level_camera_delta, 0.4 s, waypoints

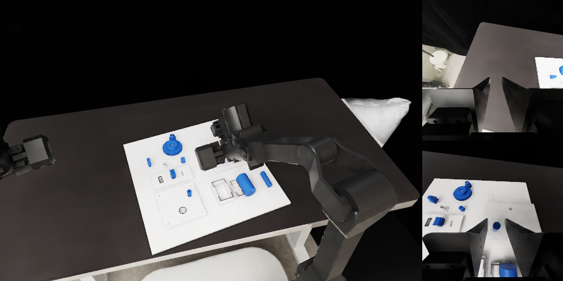R 31 630 568, -29 71 64, 91 0 41, 31. L -429 507 404, -25 81 53, 90 -1 44, 22. Camera 708, 0 72 69, 100 0 0

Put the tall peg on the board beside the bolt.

R500532500500500500501 L500500500500500500501
